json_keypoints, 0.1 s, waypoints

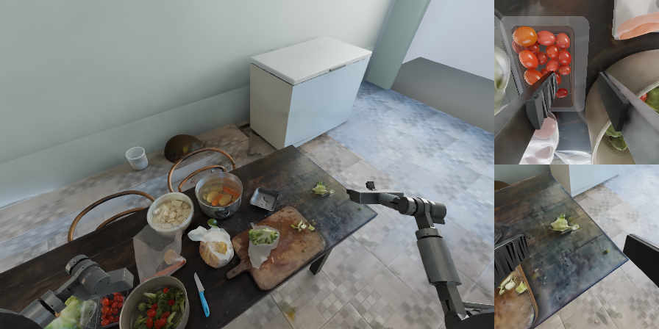R 711 -500 265, 73 1 -68, 1 -100 -1, 96. L 342 496 98, 2 0 -100, 26 -97 0, 40. Base. Camera 61 -1 1091, 71 0 -71, 0 -100 0
{"right": {"points": [623.6, -500.8, 347.0, 711.1, -441.8, 265.6, 711.8, -557.8, 264.9]}, "left": {"points": [340.4, 495.9, 217.8, 350.1, 467.0, 97.9, 334.5, 524.9, 97.7]}, "base": [0.0, 0.0, 0.000]}

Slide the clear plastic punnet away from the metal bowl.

{"right": {"points": [623.6, -500.8, 347.1, 711.1, -441.8, 265.7, 711.8, -557.8, 265.0]}, "left": {"points": [340.3, 495.9, 213.8, 348.4, 473.3, 93.9, 336.1, 518.7, 93.7]}, "base": [-0.5, 0.1, -0.001]}
